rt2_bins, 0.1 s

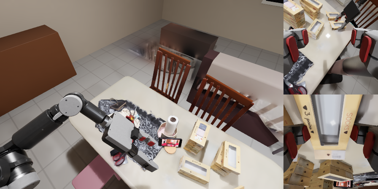R 67 -472 24, 34 11 -93, -30 95 1, 88. L 285 -58 395, -24 -71 -66, -95 5 30, 106. Base. Camera 80 -1 1048, 66 0 -75, 0 -100 0

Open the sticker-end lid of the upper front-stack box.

0 128 128 128 128 128 128 1 128 128 128 128 128 128 0 128 128 128
